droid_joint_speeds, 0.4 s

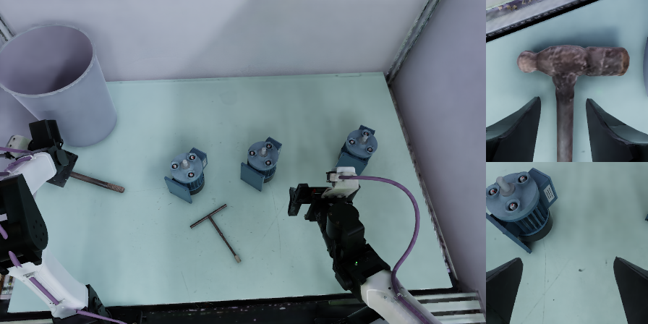R joints 27 57 22 17 15 16, 310 -186 147, 94 18 -29, 14 -98 -17, 90. L joints 20 109 65 -15 -24 -51, 387 495 24, 30 54 -79, 95 -26 18, 44. Camera -41 -21 926, 47 0 -88, 4 -100 2

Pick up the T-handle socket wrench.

[0.00, 0.00, 0.00, 0.00, 0.00, 0.00, 0.00, -0.04, -0.38, 0.10, -0.47, 0.01, 0.17, 0.50]
